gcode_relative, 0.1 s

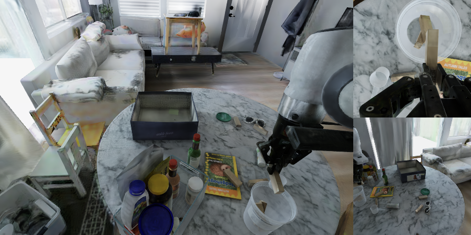R 395 37 198, -11 10 -99, 67 74 0, 14. Camera 371 443 586, 57 -55 -61, -66 -75 5

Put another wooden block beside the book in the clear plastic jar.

G91 G1 X-2.2 Y2.8 Z-0.5 A-0.2 B-0.1 C0.0 S0.0
